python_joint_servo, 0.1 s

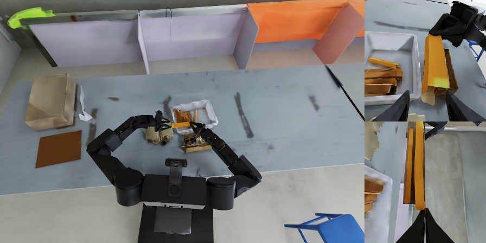R joints -29 37 43 -105 45 10 -8, 471 -64 227, 61 79 -1, -1 2 100, 1. L joints 54 -44 -64 86 75 -41 -26, 457 81 222, 14 -92 -35, -97 -21 16, 44. Camera -170 -38 1333, 51 3 -86, 6 -100 1
right.servo_j([-0.505, 0.642, 0.758, -1.826, 0.787, 0.172, -0.145])
right.gripper.move(0.001)
left.servo_j([0.951, -0.766, -1.120, 1.502, 1.315, -0.712, -0.452])
left.gripper.move(0.044)

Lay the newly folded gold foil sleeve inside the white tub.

right.servo_j([-0.505, 0.640, 0.760, -1.828, 0.786, 0.172, -0.151])
right.gripper.move(0.000)
left.servo_j([0.946, -0.741, -1.123, 1.519, 1.313, -0.710, -0.447])
